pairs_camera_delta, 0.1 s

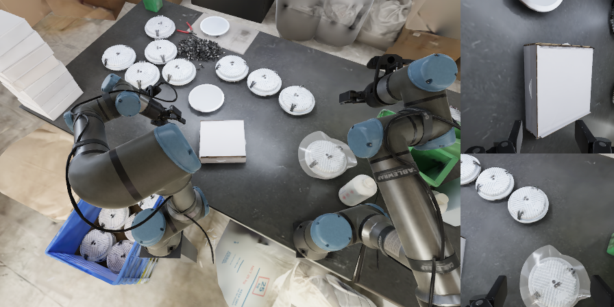R 413 -169 796, 0 -3 100, 100 4 0, 88. L -222 -126 1041, 62 35 70, 78 -31 -54, 59. Camera 1041, 2 -46 -89

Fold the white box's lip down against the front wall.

done
